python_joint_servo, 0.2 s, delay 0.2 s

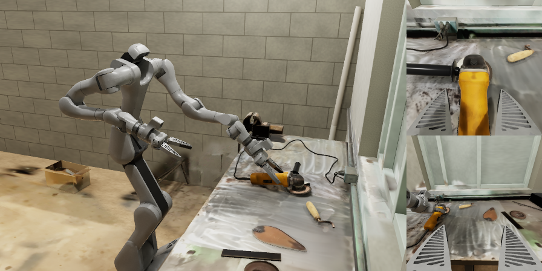R joints -142 4 9 -166 6 -24 7, 360 -255 267, 94 1 -35, 0 -100 -2, 119. L joints 35 -5 21 -59 -27 43 28, 766 52 65, 72 -1 -69, -2 -100 0, 109. Camera 956 -1673 911, -32 88 -34, 94 34 0
right.servo_j([-2.484, 0.066, 0.149, -2.896, 0.101, -0.421, 0.120])
right.gripper.move(0.119)
left.servo_j([0.616, -0.091, 0.373, -1.027, -0.475, 0.755, 0.494])
left.gripper.move(0.109)

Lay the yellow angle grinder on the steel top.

left.servo_j([0.549, -0.110, 0.378, -0.883, -0.467, 0.693, 0.458])
left.gripper.move(0.110)
